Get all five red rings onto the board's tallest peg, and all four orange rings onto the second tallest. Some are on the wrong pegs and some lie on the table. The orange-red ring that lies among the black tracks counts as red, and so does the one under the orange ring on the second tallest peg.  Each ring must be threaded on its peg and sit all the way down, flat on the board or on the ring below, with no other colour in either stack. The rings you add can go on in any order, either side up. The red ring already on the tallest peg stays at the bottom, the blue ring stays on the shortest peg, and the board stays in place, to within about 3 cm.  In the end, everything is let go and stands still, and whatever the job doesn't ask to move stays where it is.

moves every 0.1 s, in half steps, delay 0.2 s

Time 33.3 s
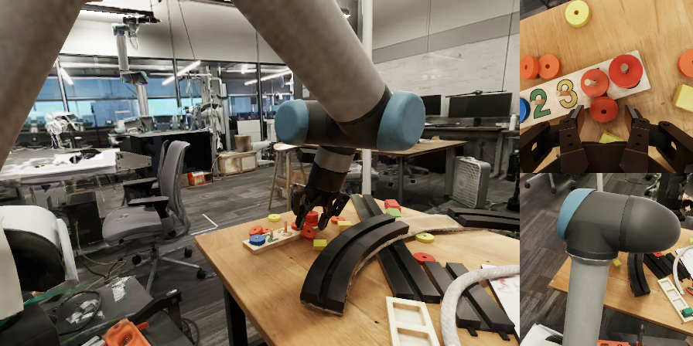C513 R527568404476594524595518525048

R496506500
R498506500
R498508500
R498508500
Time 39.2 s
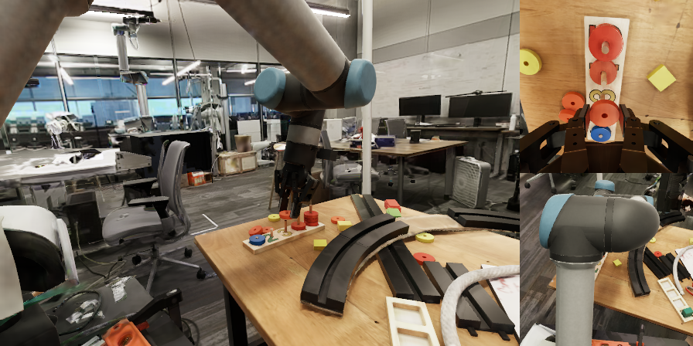C513 R515560407476596487556502417034

R494508500
R496508500
R496508500
R496508500
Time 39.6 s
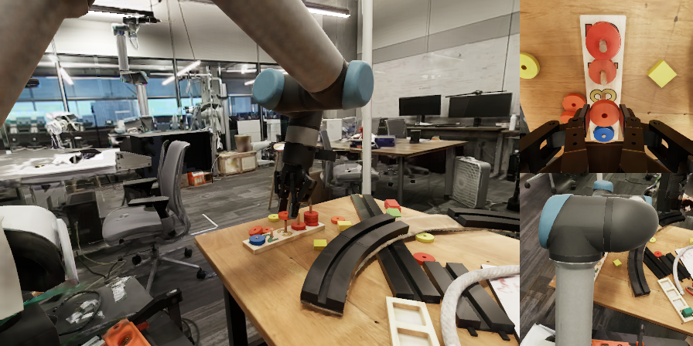C513 R514560407476596486553500415034

R496506500
R498504500
hold
hold
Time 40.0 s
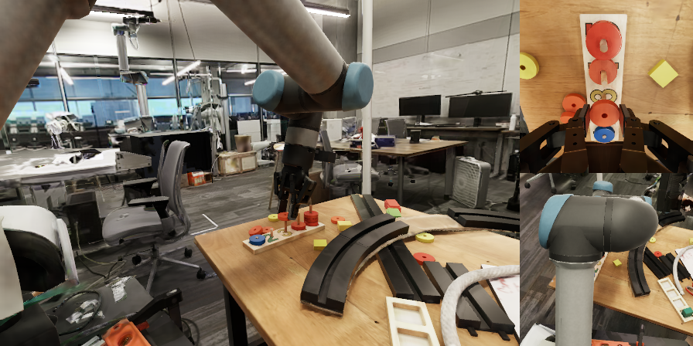C513 R514561407476596485553500415034

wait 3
R500504500
R500504502
R500506502
R500506500
R500506500
hold
R500504500
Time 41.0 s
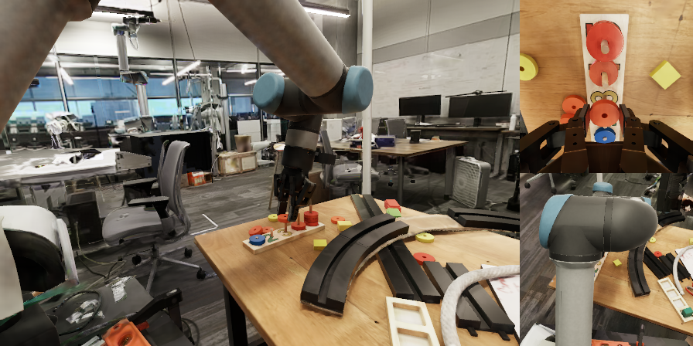C513 R514562407476596485553500415034

R500504500
R500506500
R500506500
R500506498
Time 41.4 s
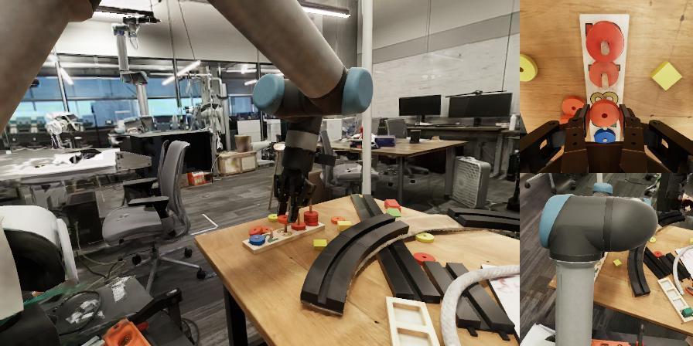C513 R514563407476596485553500415034

hold
hold
hold
hold
